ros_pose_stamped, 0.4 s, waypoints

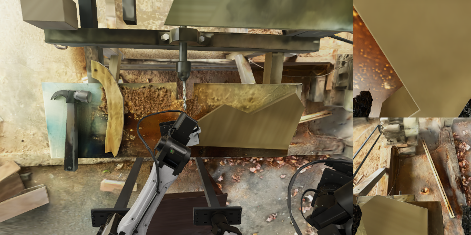R 333 -458 275, 7 -70 -71, -99 4 -14, 94. L 376 -18 26, -13 2 -99, -98 -17 12, 76. Camera 579 -21 708, -19 -3 -98, 0 -100 3
right_pose: {position: {x: 0.3331, y: -0.4575, z: 0.2745}, orientation: {x: 0.622, y: -0.683, z: 0.308, w: 0.227}}
right_gripper: {position: 0.0940}
left_pose: {position: {x: 0.3759, y: -0.0178, z: 0.0260}, orientation: {x: 0.761, y: -0.645, z: -0.056, w: 0.032}}
left_gripper: {position: 0.0760}

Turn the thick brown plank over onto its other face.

right_pose: {position: {x: 0.3328, y: -0.4574, z: 0.2744}, orientation: {x: 0.622, y: -0.683, z: 0.308, w: 0.227}}
left_pose: {position: {x: 0.3778, y: -0.0180, z: 0.0329}, orientation: {x: 0.767, y: -0.639, z: -0.056, w: 0.029}}
left_gripper: {position: 0.0940}
